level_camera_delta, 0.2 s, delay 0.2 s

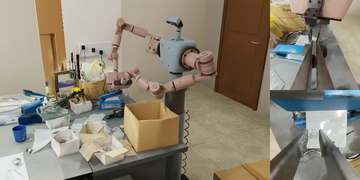R -163 792 2077, 2 94 -34, -100 0 -6, 23. L -137 729 2014, -26 58 77, 95 -1 32, 0. Camera 899, 0 34 94, 100 0 0

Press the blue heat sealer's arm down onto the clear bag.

R519487503503497497477 L479466495499500499500
